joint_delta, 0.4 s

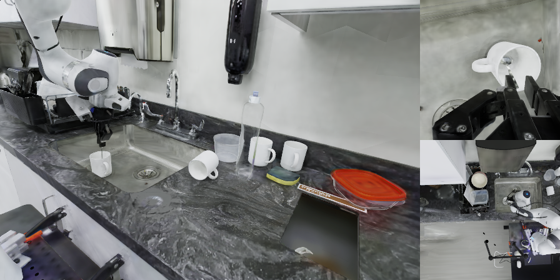R joints 18 13 14 -136 22 155 22, 441 304 158, 0 25 -97, 21 95 24, 15. Camera 7 -455 503, 80 48 -36, 54 -84 8

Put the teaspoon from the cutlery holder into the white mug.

R495504507495523517477514
